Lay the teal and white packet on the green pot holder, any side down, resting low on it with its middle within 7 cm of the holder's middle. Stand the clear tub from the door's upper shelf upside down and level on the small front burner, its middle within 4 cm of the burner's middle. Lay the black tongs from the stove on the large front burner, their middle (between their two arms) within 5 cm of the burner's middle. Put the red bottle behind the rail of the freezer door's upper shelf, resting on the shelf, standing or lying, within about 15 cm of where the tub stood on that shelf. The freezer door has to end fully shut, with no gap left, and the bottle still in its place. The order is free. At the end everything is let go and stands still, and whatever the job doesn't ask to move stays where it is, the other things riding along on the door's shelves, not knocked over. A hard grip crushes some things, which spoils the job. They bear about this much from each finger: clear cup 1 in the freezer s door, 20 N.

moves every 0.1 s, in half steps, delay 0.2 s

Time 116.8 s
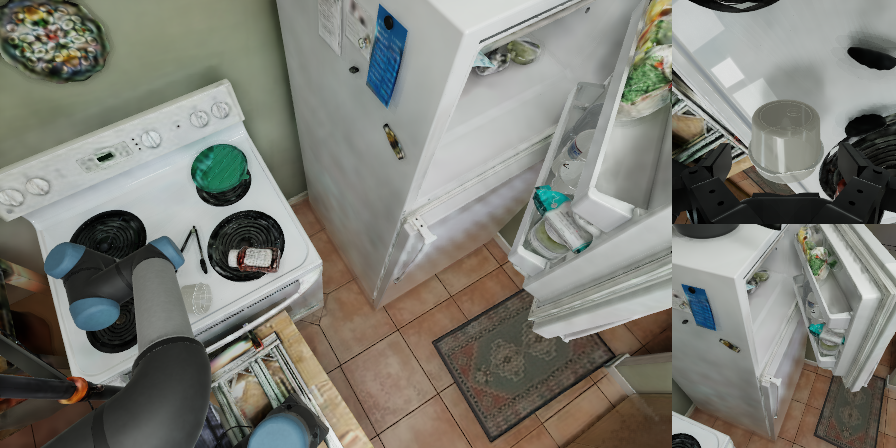C565 R389745308536593499501500600085

hold
R508514500500498500500
R515530500
R525554501500496500500
R529566503
R530572503
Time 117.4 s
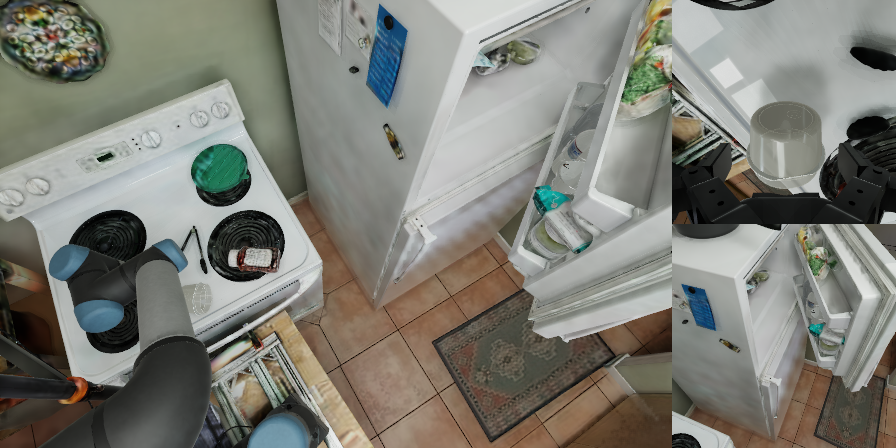C565 R390748308535594500500500600085

R529568503498498499500
R525556501
R521544500
R513524500
R508512500
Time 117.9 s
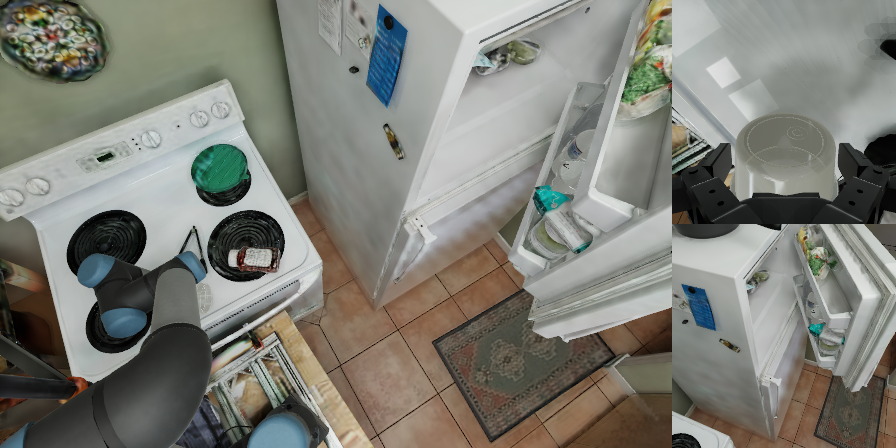C565 R395762308535594500498500600085

R504504501
R504504501
hold
hold
hold
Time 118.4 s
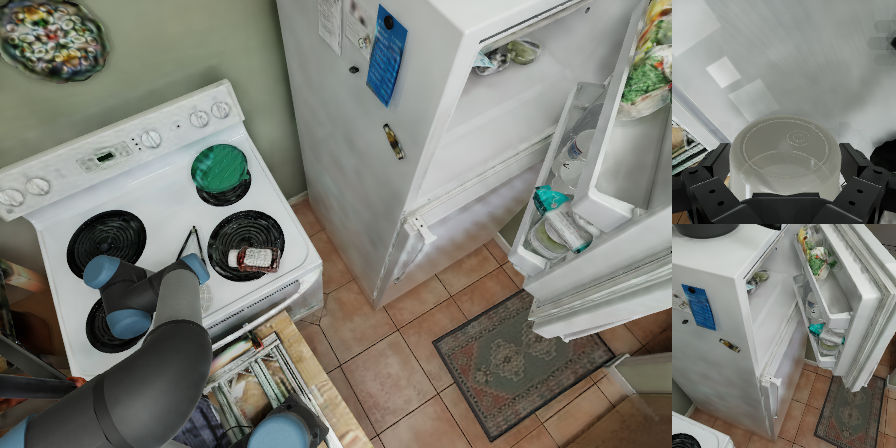C565 R397764308535593500498501600085

hold
R500500500500500500460
R500498500500500500460
R500498500500500500460
R500496500500500500460
R498496499500500500460
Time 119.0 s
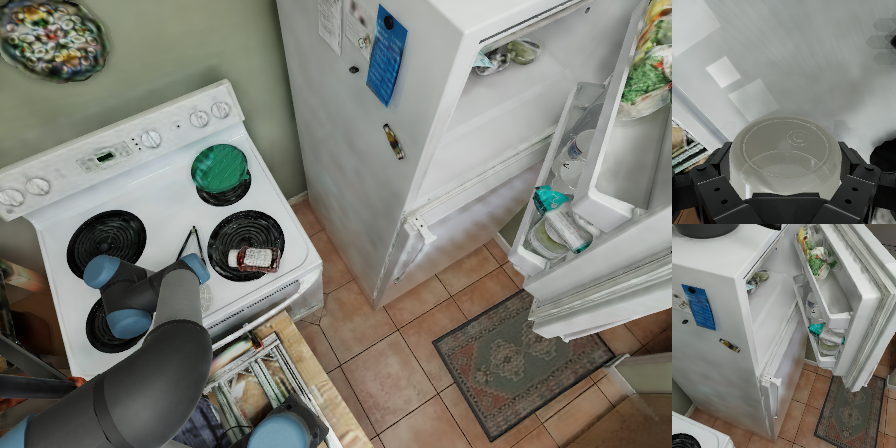C565 R397764308536593500498501600077

R498496499500500500460
R496482501500500506490
R491470501500500513490
R481446500500498527490
R473432498501496538490
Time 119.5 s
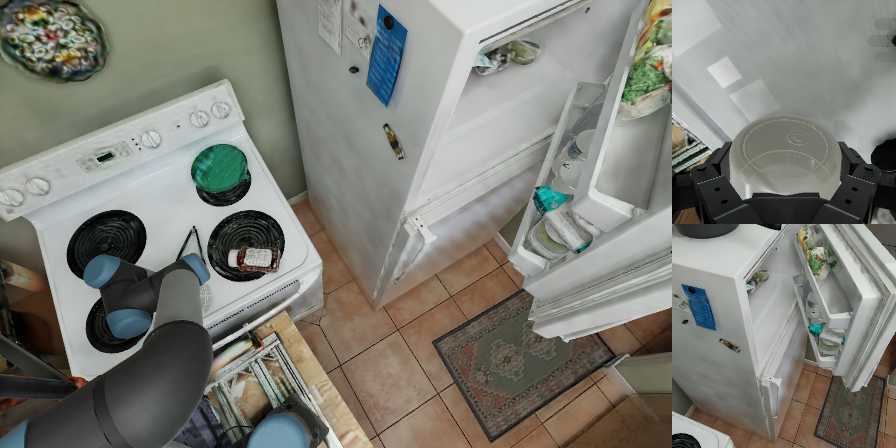C565 R397763308534594500498501600076

R461434496499492552490
R454448492495490557490
R449468490493486563490
R447474490493486563490
R445480489493486563490
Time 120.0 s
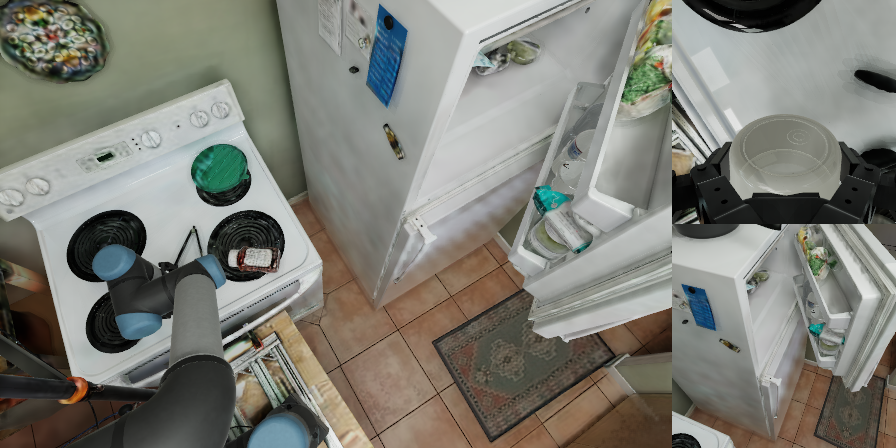C565 R389751307501600498493502600076

R443480489491486562490
R440484486491488562490
R438488485491488562490
R430494483491492562490
R426498481489492564490
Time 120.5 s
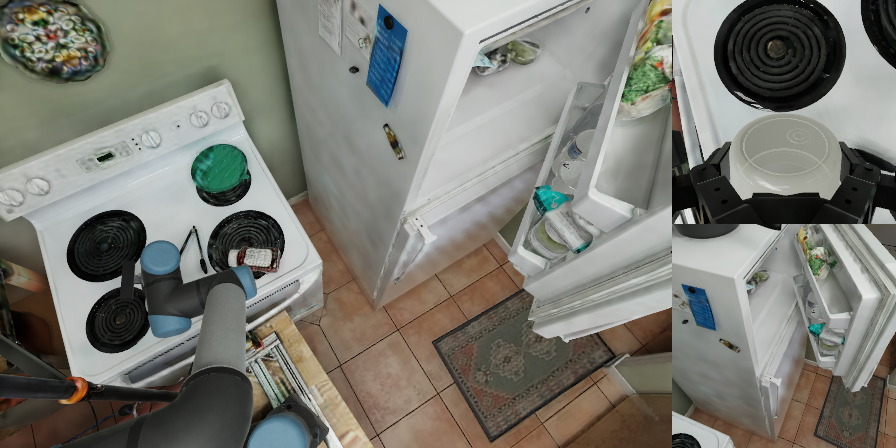C565 R377748304454588489481502598076

R417504477487494563490
R412508473487494563490
R414512474489498557490
R422512474489498551490
R436514478490498539490
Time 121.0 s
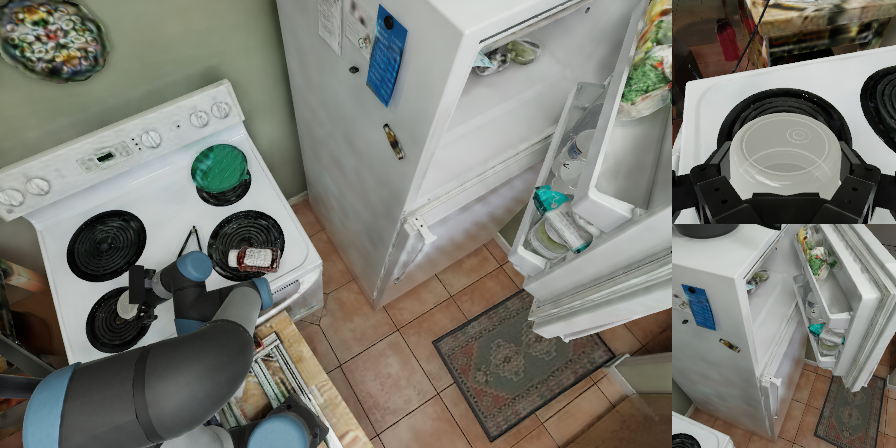C565 R359748300419555480476500597076

R443516480492498531490
R454520488494498519490
R459524491496498511490
R466524496
R470524497
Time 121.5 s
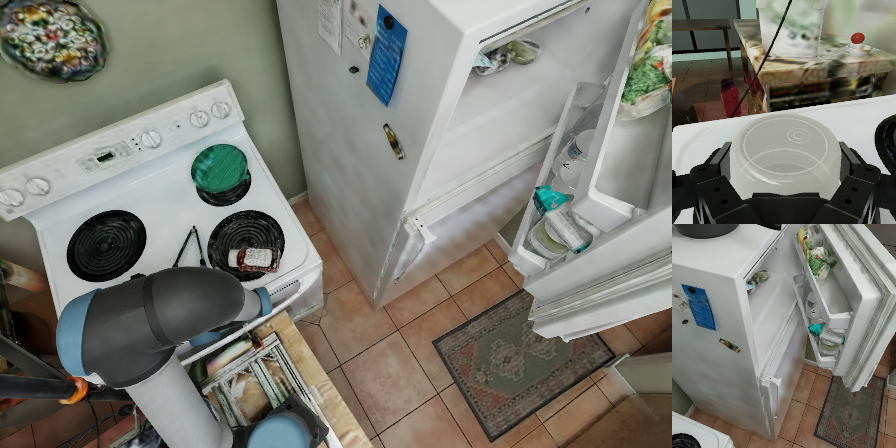C565 R346752296408531476475499597076

R480514498
R490506497
R497498497
R496498499
R496498499
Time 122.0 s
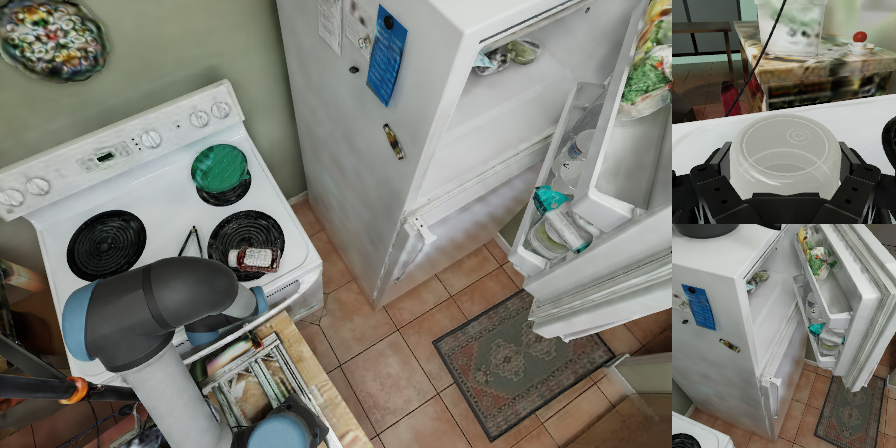C565 R342756296408530476475500597076

R496498499
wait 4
R500498500500500500514
R500498500500500500509
R500498500500500500509
R502498501500500500506
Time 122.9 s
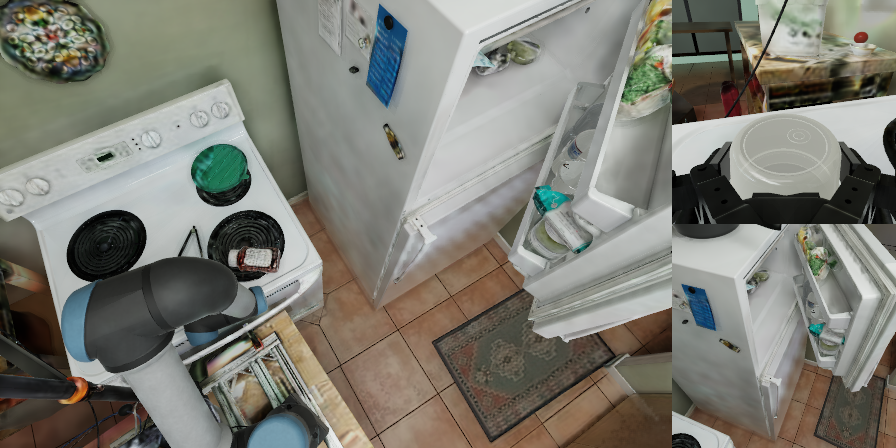C565 R342756295408530476474499597079

R515488505
R531480508
R550466513501500496500
R560460516502502494500
R573444522505502483500
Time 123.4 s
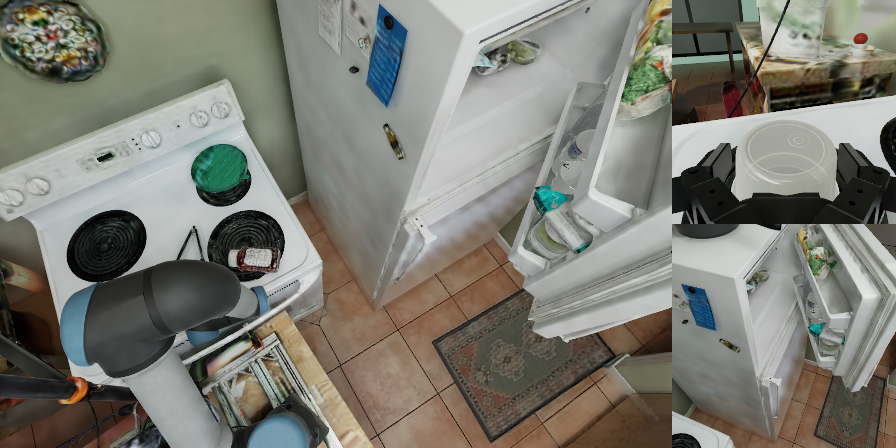C565 R345754296408530475474500597085

R580438527506502475500
R575444536505500462500
R564458543501502456500
R560470556496504444500
R565472562494506438500
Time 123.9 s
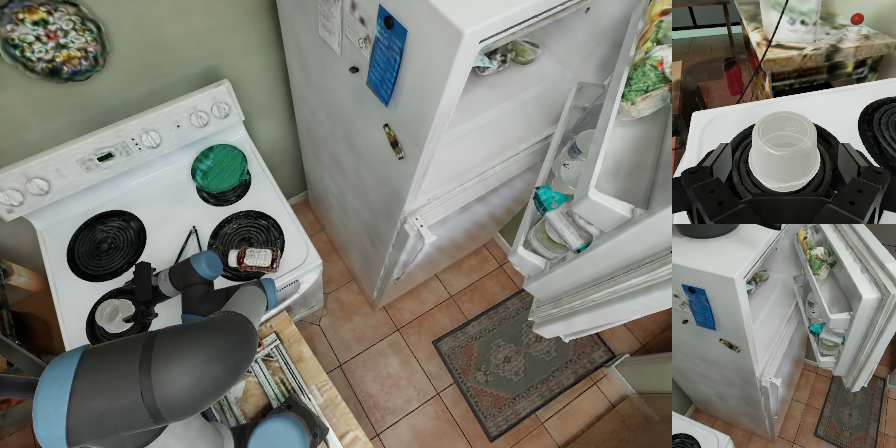C565 R360743301415547477475502597085

R579472564495508429500
R591472557498508426500
R607478554500510425500
R614484552502512425500
R621496554506514426500
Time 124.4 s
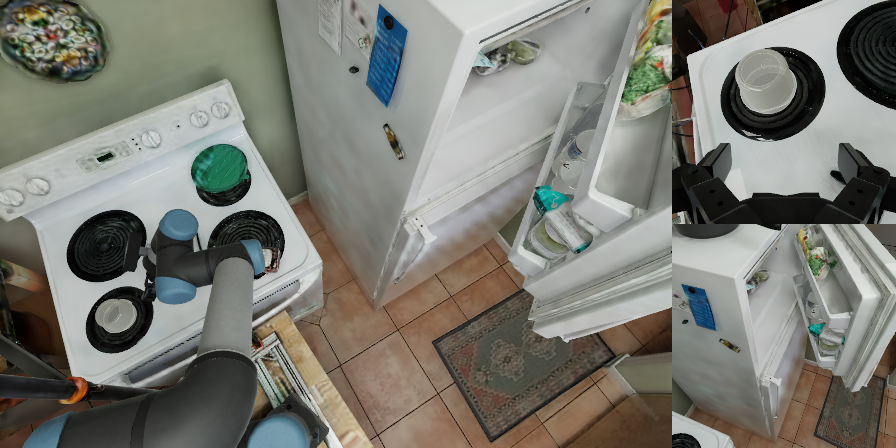C565 R379736315453585478486517598085

R624502559508512427500
R621510562511512430500
R615510563512510435500
R599508558513510443500
R586504554513508450500
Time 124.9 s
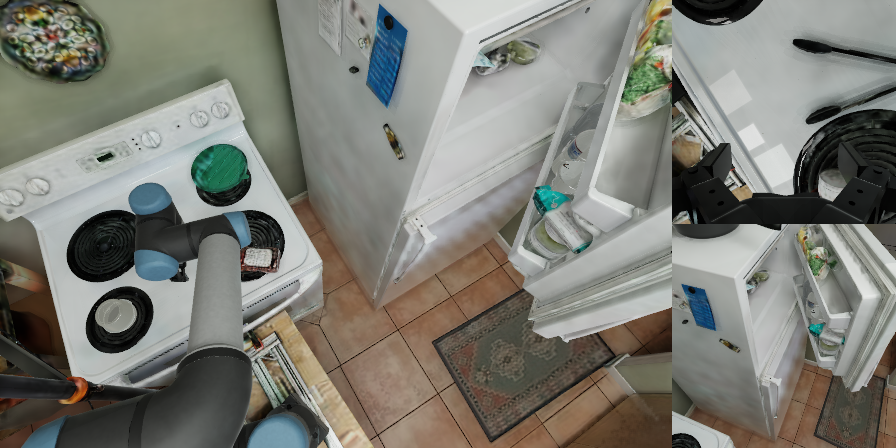C565 R404736327499599486504514599085

R567500546512506460500
R557498540511506466500
R539498529507504477500
R529500521505504483500
R514502510502500492500
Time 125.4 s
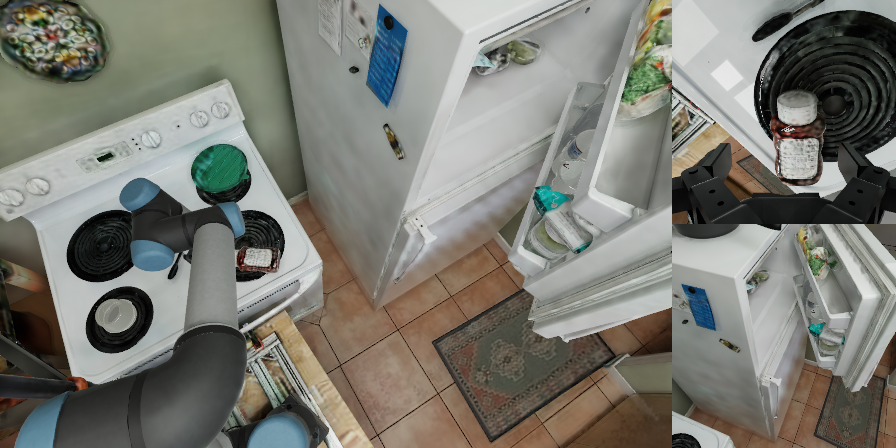C565 R421737337532595494513502599085

R506502506
hold
hold
hold
R506518500
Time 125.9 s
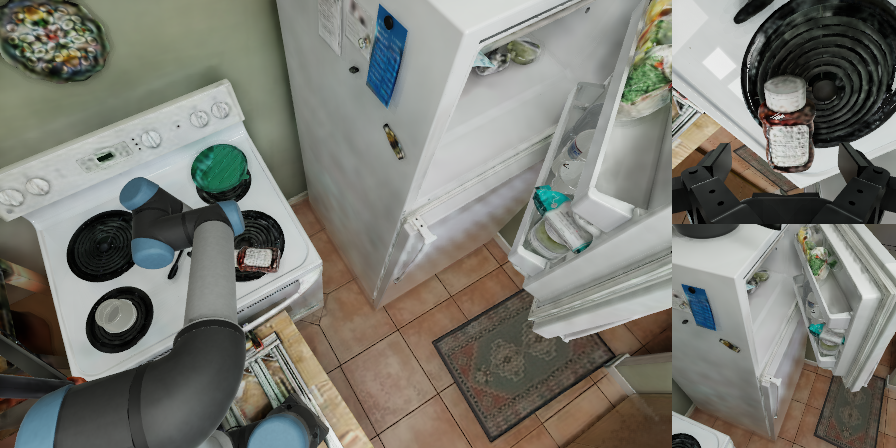C565 R424736339537593496513500599085

R513532500498496499500
R525562499498492499500
R535580500498490499500
R539588497500492500500
R536582499
R532572497
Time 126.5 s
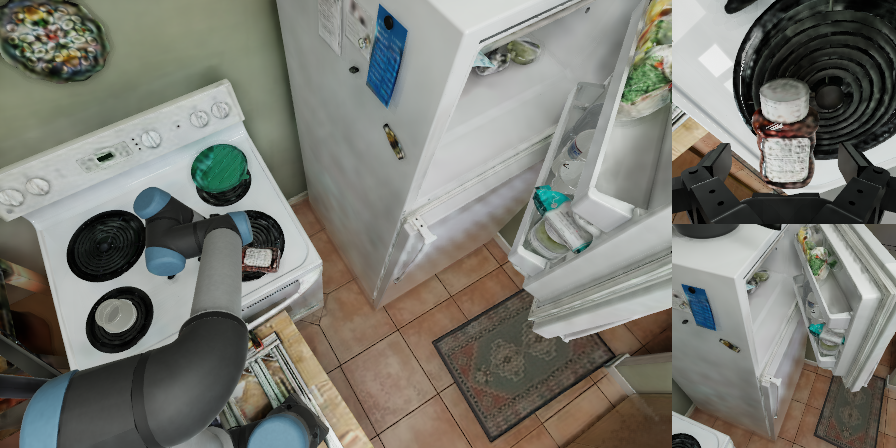C565 R427747339537593497509500600085

R532570497
R526556496
R522546496
R513524498
R509512499
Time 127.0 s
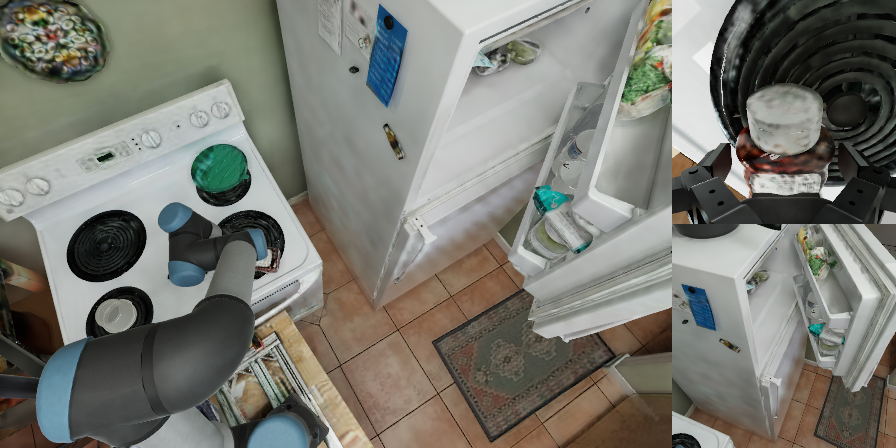C565 R433762339537593498507500600085

R506502500
R504502499
R504502499
hold
hold
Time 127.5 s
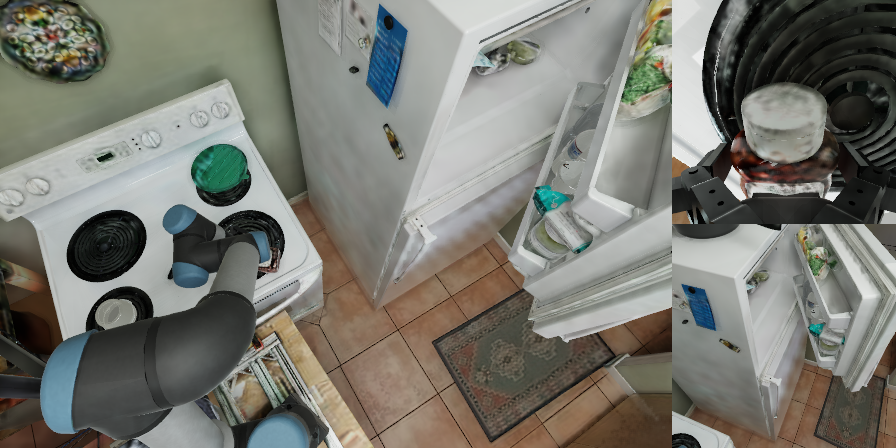C565 R435764339537593497507500600085

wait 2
R500498500498500499460
R500498500498500499460
R500498500500500500460
R500500500500500500460
R500498500500500500460
R500498500500500500460
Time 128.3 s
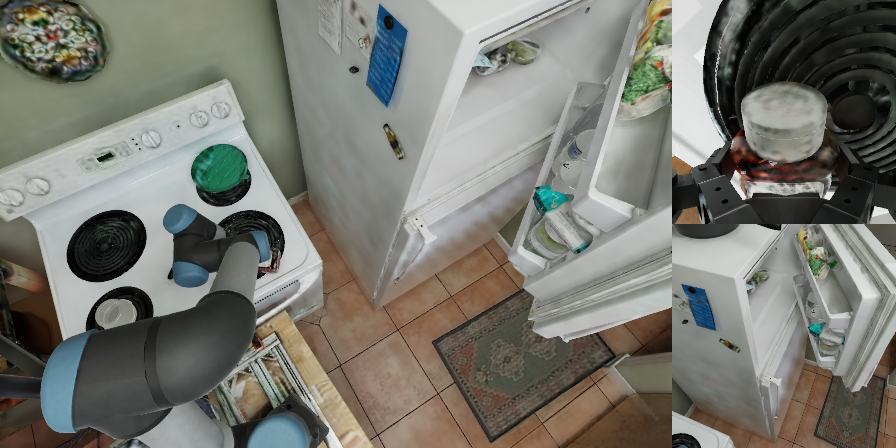C565 R435764339537593497507500600075

R498480499
R498462499
R503428503503502499490
R506408506504504499490
R528390517515514500490
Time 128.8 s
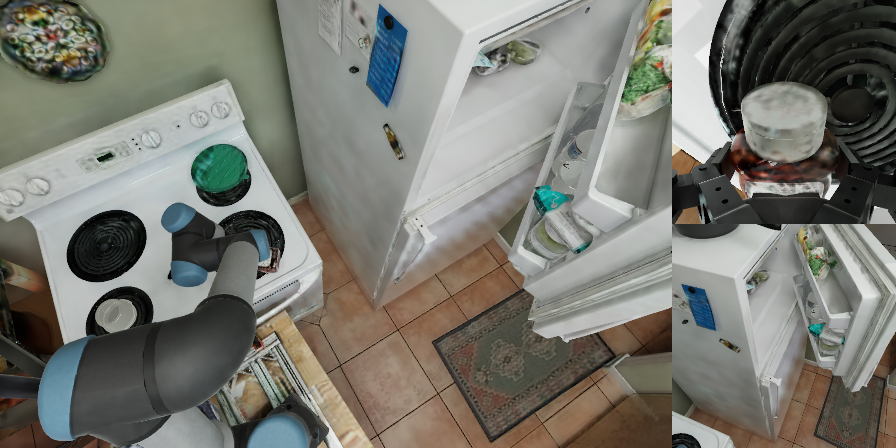C565 R435761338538593497508501600075

R547388523522522503490
R574382531532534504490
R587380531537538503490
R597378526541544502490
R599378520541544502490
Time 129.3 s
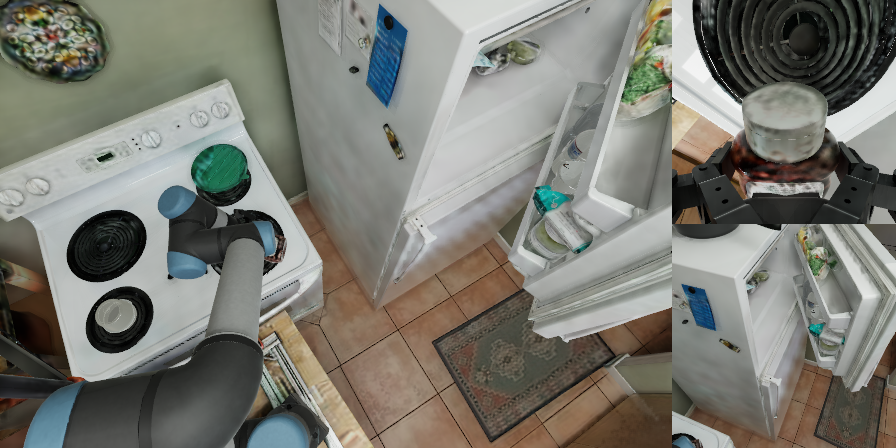C565 R445738343537593504523487596075

R599378512541544502490
R598378507541542502490
R599378499542542500490
R599378493542544500490
R598378486542544500490
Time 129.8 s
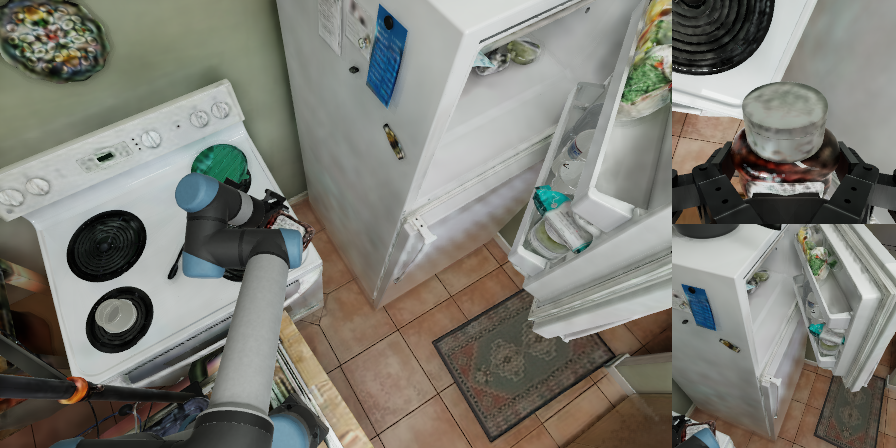C565 R467712346539590521553460575075

R598380482544544501490
R597378476544542499490
R597376471544542499490
R595376469544542499490
R594376466544542499490
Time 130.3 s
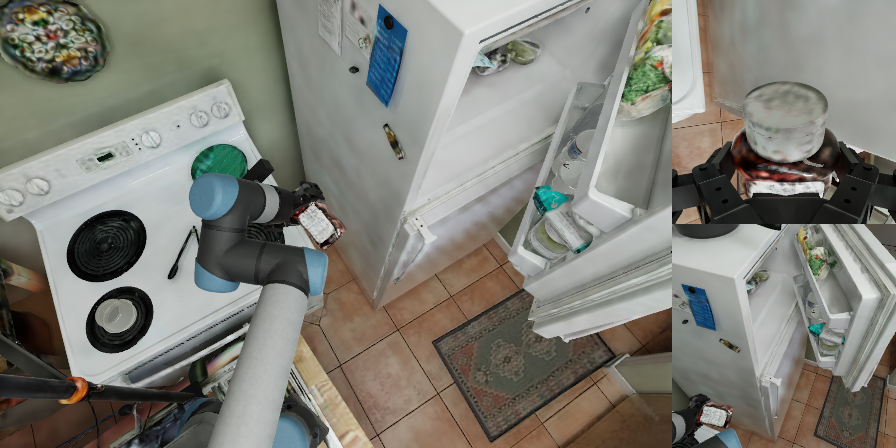C565 R489686343549581534572441537075

R593376464545542497490
R591372461545540495490
R593372464545540495490
R592370466545538495490
R594372468545538495490
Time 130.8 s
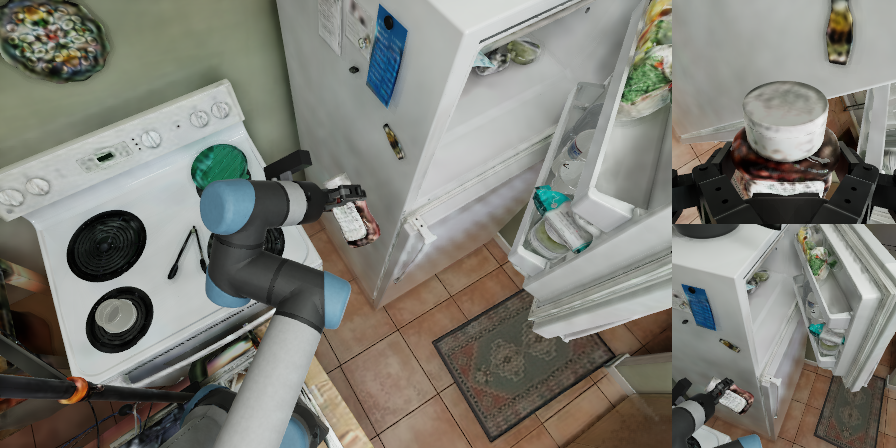C565 R510660335562567541576435491075

R593370470546536493490
R597372476544536493490
R600374481542534492490
R605380491540532491490
R607384493541530490490
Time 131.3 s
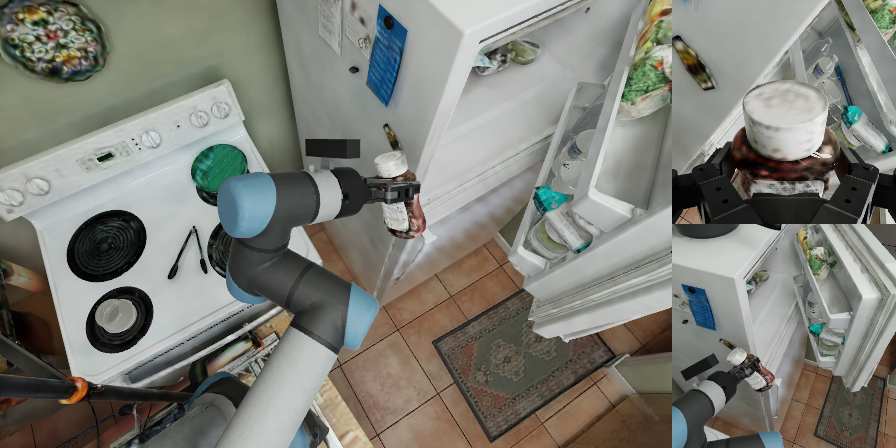C565 R531633329577550541564442450075

R613390499539528489490
R617396500537526488490
R622404504535524490490
R624410507535524490490
R616422504531522489490
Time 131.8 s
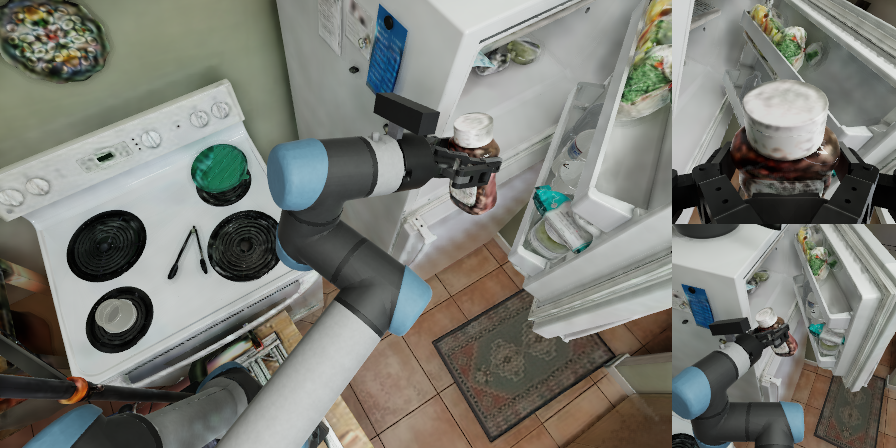C565 R557609329588532534546457422075

R608434504528520490490
R588448500522514490490
R575456500519512493490
R552468499513508493490
R538474499510506495490
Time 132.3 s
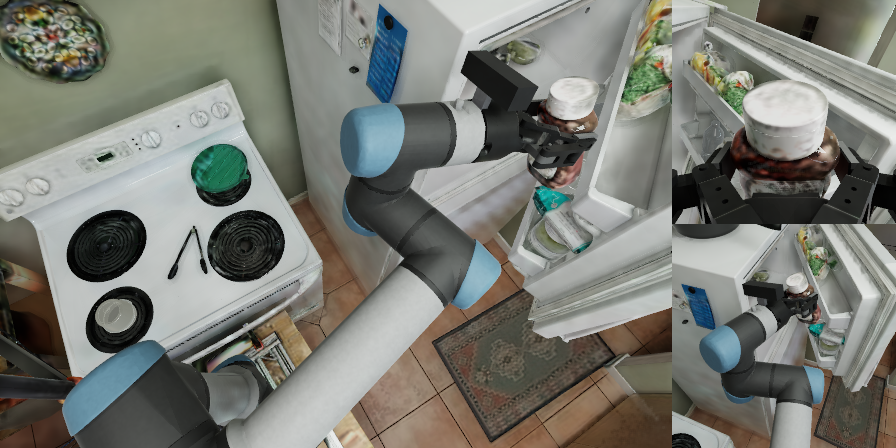C565 R581595330595519526530473409075

R517484499505502497490
R507488498
R498492499
R499492497
R498492499
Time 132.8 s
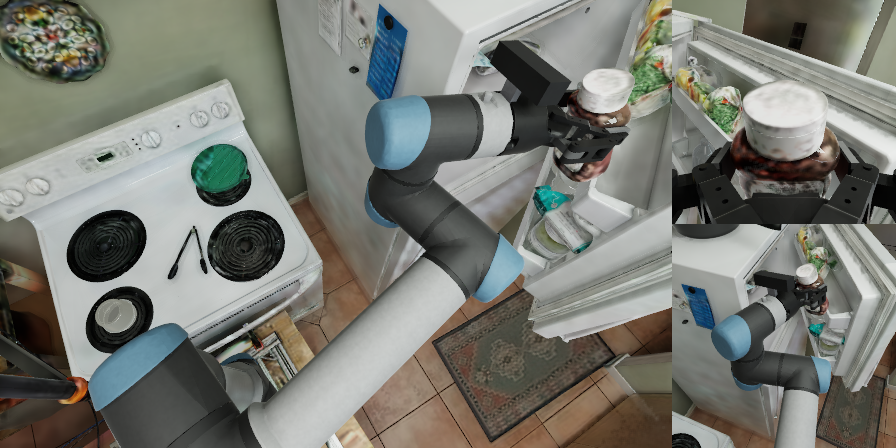C565 R588592330596516524527477407075

R498492499
R496494499
R498496499
hold
hold
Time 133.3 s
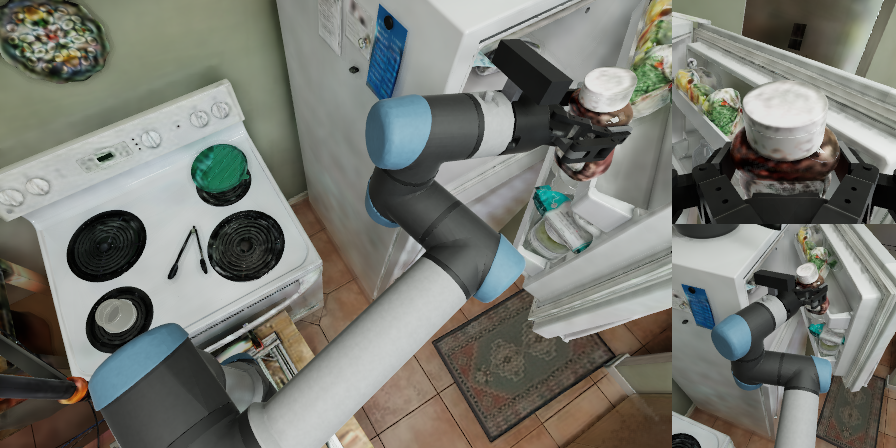C565 R588591330596516524527477406075

hold
hold
R511502504501504498490
R525502506504510495490
R555506511505520491490
R575506515506526487490
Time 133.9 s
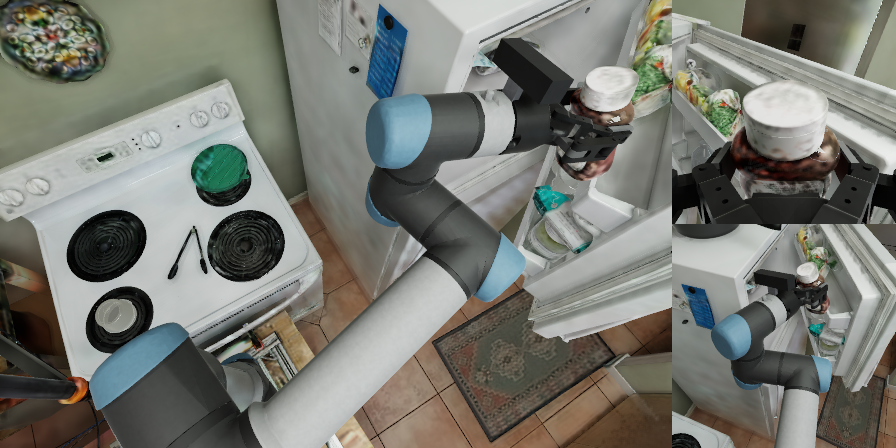C565 R588591330596515522525477406075

R591510518507532485490
R592510520507532485490
R579518514506528487490
R568524510505524491490
R547544498506516495490
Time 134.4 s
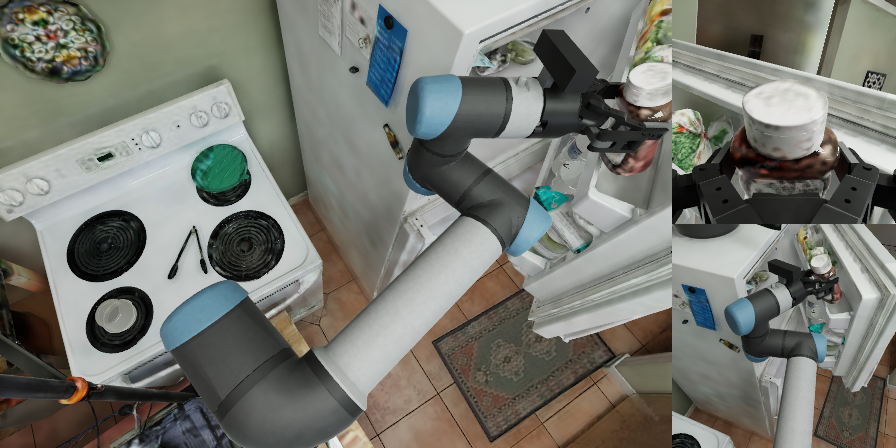C565 R606593333600505502503481402075

R538558491506514500490
R528570484507510504490
R529570486508508509490
R522560490509504518490
R514548494512502523490
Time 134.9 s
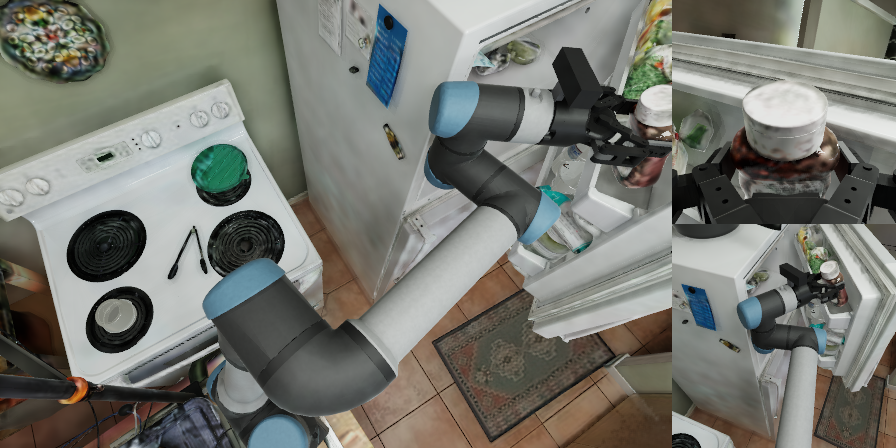C565 R615603332599503490491486401075

R506528494513502525490
R506520494512500523490
R504512493509500518490
R504508495509500513490
R502502494506502508490
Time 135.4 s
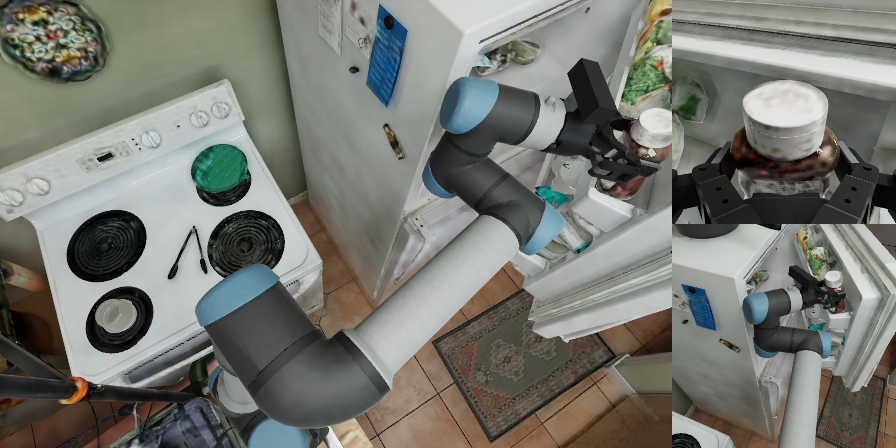C565 R618612331597521490491493401075

R501498496
R499496496
R499494496
R499494496
R501496498
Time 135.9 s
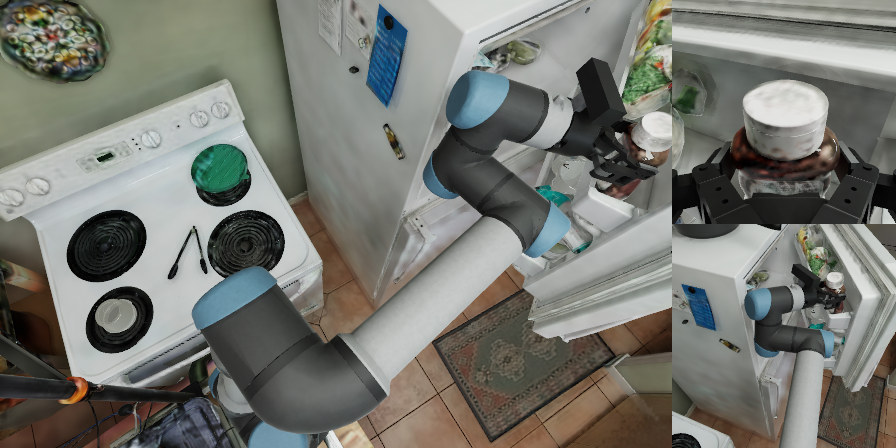C565 R618613331596526490491495400075

hold
hold
hold
hold
R500502500500500500514
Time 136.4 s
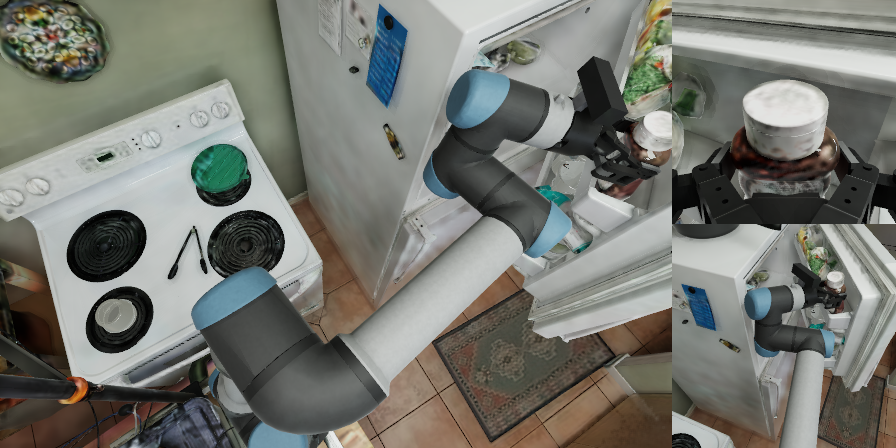C565 R618612330596526490491495400075

R500502500500500500510
R500500500500500500510
R498500499500500500507
R483496501500496500500
R468494503500494500500
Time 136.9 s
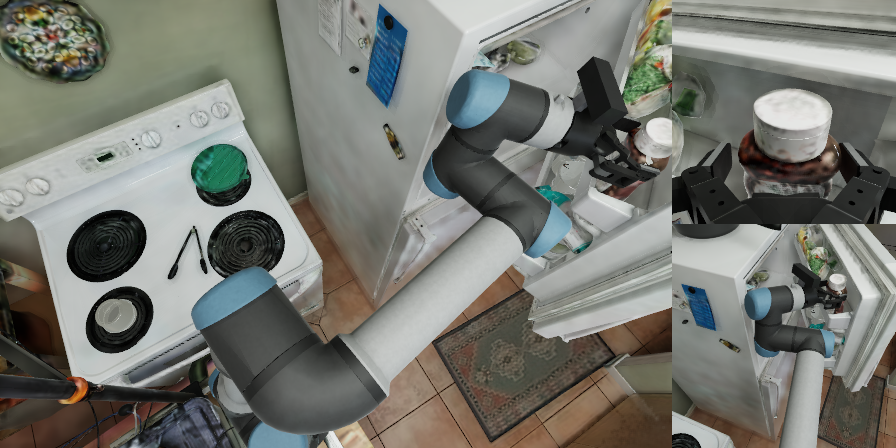C565 R618612330596526490491495401085

R446488504498488499500
R434488505497484501500
R423492491490474505500
R423500478485466508500
R419508463477458512500
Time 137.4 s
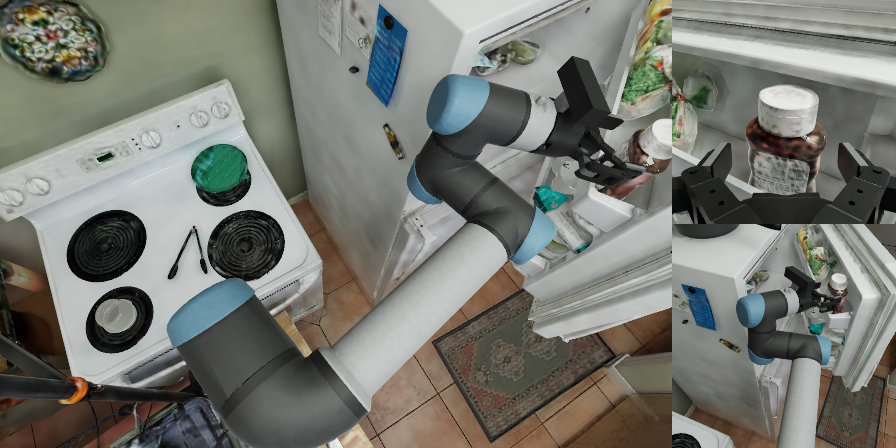C565 R609610330597526497498494400085

R415512455475454513500
R422520453465452512500
R431528458456454507500
R447538467446458500500
R456544474441462494500
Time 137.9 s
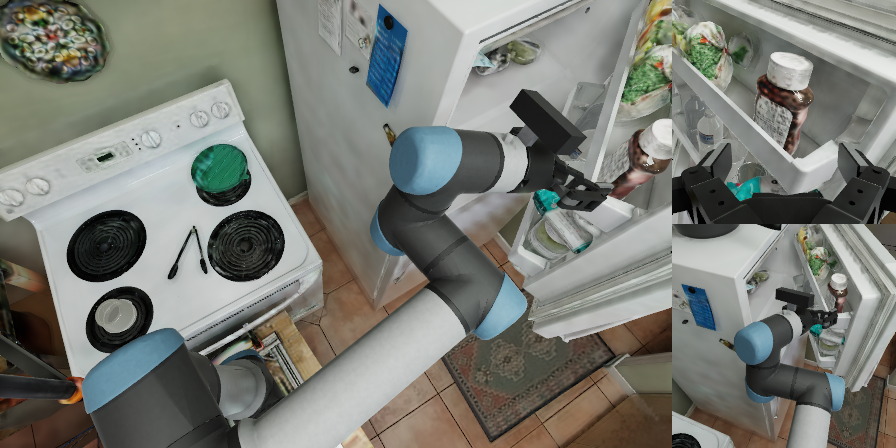C565 R591612321591536522532476408085

R468550482438464489500
R476550484439466487500
R479552487438468485500
R481550486438468485500
R481552488438470483500
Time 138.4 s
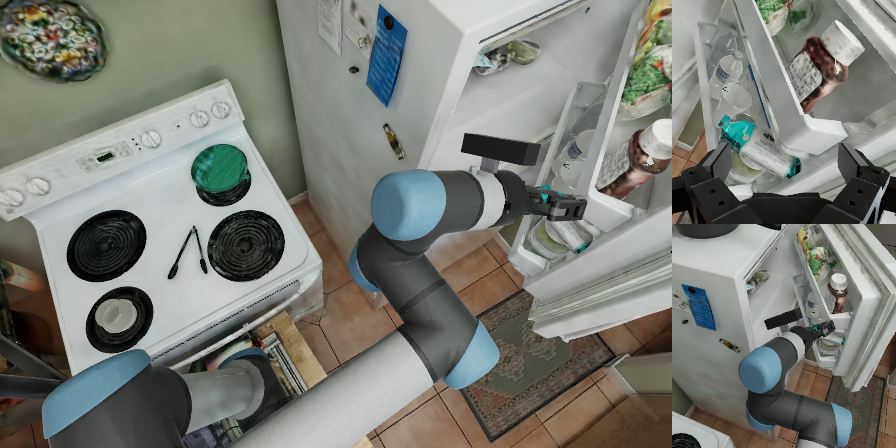C565 R583621316586543529551438441085

R481550488438470483500
R482546490444472485500
R483542493447474488500
R487534496459478490500
R489530496465482491500
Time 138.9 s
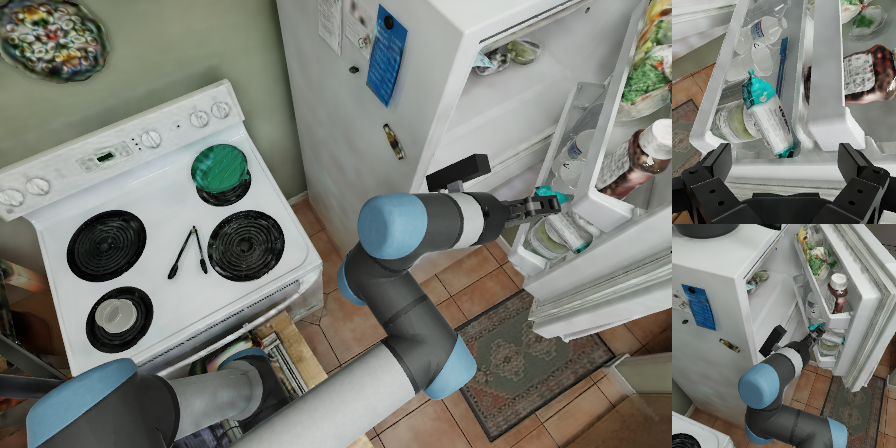C565 R579631313585545528550414488085

R490522497476486495500
R492518498480490496500
R496512501490496497500
R497508501
R499506504
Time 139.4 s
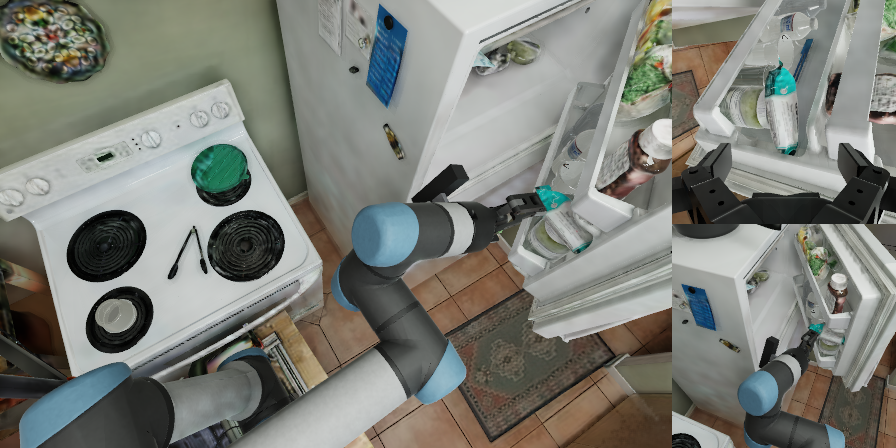C565 R577636311584546527545411513085

R499506504
R499506504
R499506504
R499504502
hold
hold
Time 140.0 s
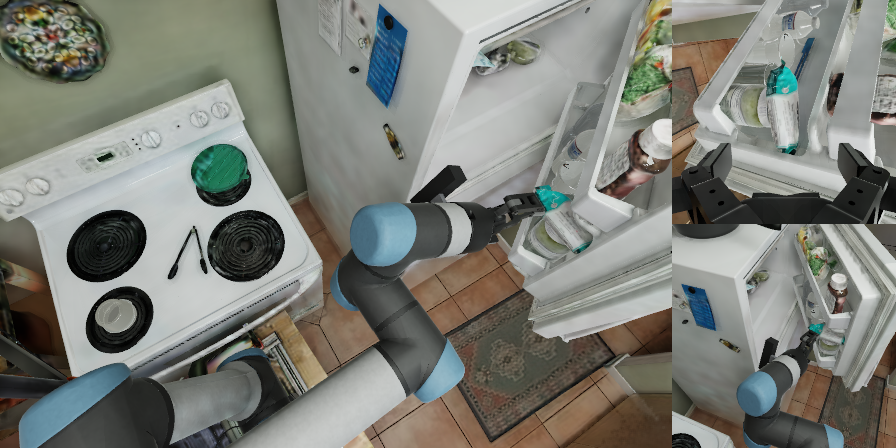C565 R577636311585546526544411514085

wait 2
R506510508501498496500
R514516517503498490500
R530532532506498479494
R539540543509500471494
R550556555512500462489
R555558561514500460494
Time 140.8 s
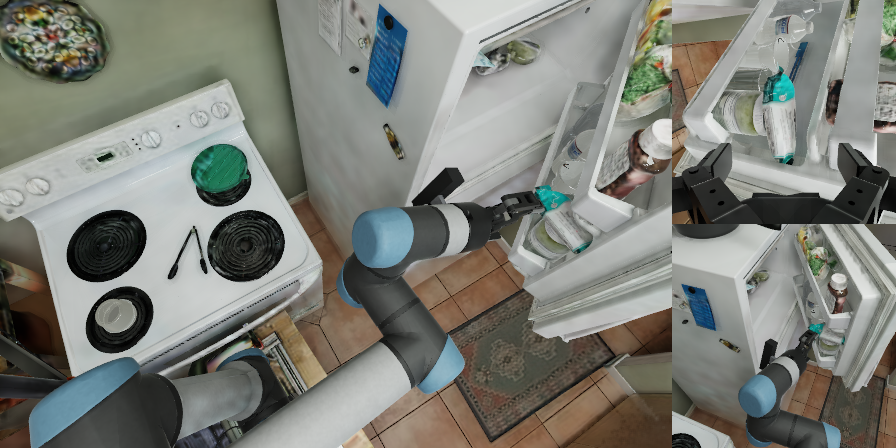C565 R580640315588538529537408512081

R558556558514498462491
R556546551509498469500
R555534540506500479495
R556522534504500487500
R559510526502500492500
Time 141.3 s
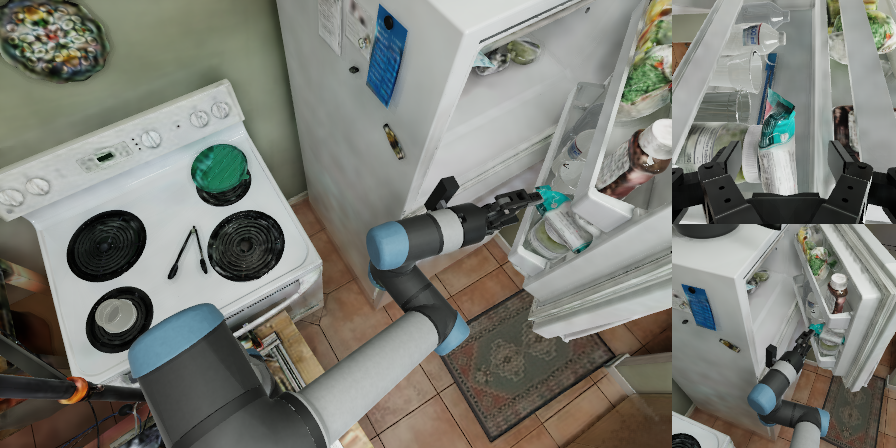C565 R592651327594510532510401503069

R562504523
R555500517
R546498512
R526498504
R515498500
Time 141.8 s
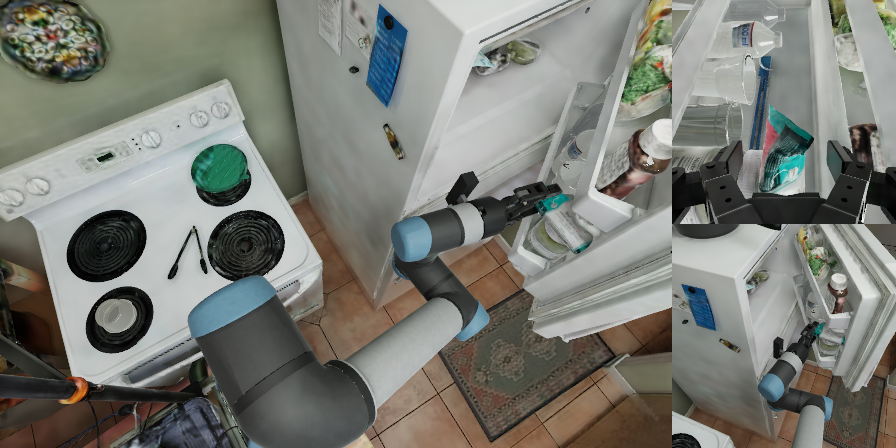C565 R604654333595506532505400502068

R504498499
R504498499
R503496497
R503496497
R503496499
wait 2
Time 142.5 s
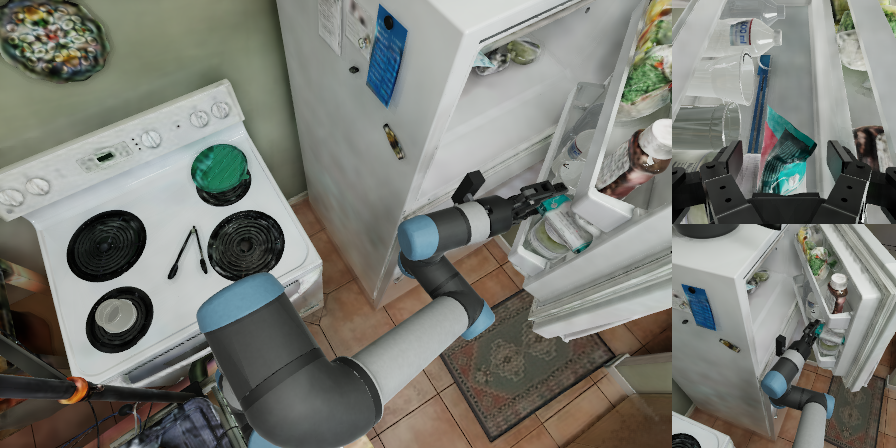C565 R607654334595505532505400502068

hold
hold
R500500500500500500460
R500498500500500500460
R500496500500500500460
R500496500500500500460
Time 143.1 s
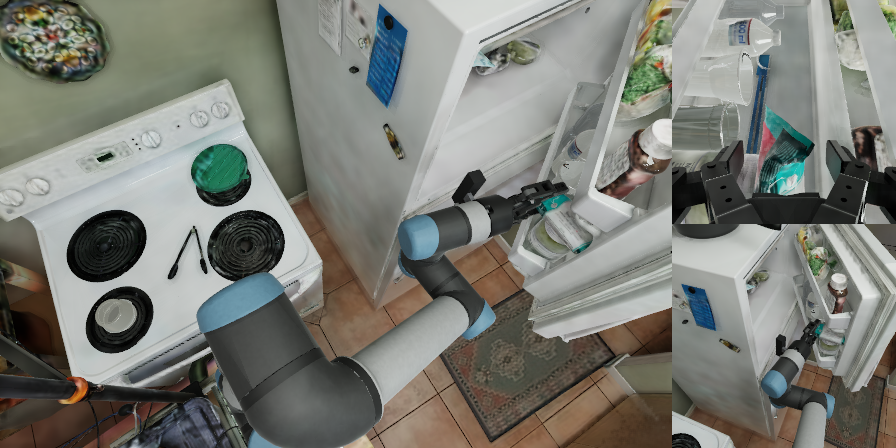C565 R607654334595505532505400502059

R500494500500500500464
R499494497500500500466
R499492497502500501467
R499492497503500499467
R489490509
